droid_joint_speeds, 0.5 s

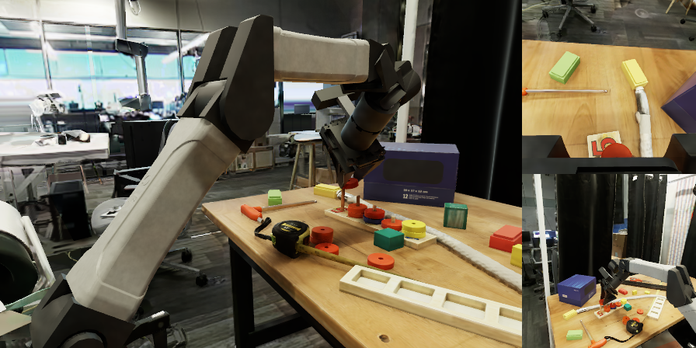R joints 4 132 132 -63 -44 -68, 521 127 79, 28 72 -64, 96 -20 19, 33. Camera 14 -326 234, 54 82 -20, 83 -55 -2

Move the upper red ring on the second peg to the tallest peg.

[0.03, 0.01, -0.02, 0.02, 0.02, 0.01, 0.75]
